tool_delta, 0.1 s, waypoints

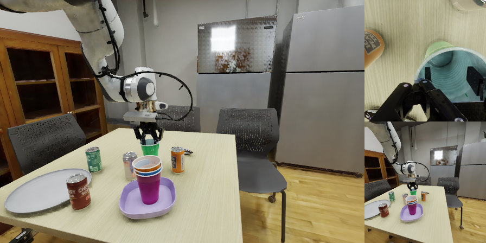R -156 323 759, 0 100 0, -97 0 23, 52. Camera 420, -1 26 96, 100 3 0

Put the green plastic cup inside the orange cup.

R502500482500501501501
